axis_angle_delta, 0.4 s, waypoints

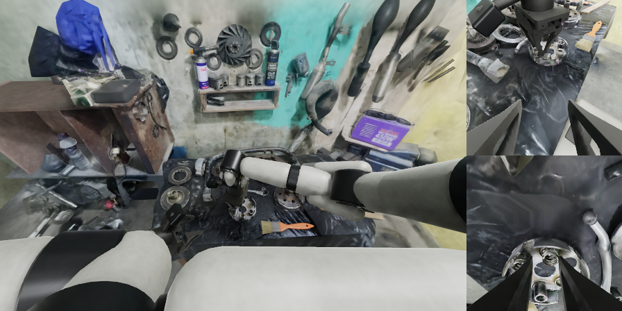R 416 56 26, -1 0 -100, 93 -37 -1, 31. L 308 187 74, 51 -72 -47, -81 -58 0, 56. Base. Camera 64 63 634, 71 1 -70, 1 -100 0

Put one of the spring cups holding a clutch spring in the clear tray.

right position: 0.5 0.1 -0.4; rotation: 0.16 -0.99 0.00 0.6; gripper: 3.0
left position: 0.0 0.0 0.0; rotation: -0.46 -0.89 0.06 0.1; gripper: 5.5
base: 0.0 0.0 0.0
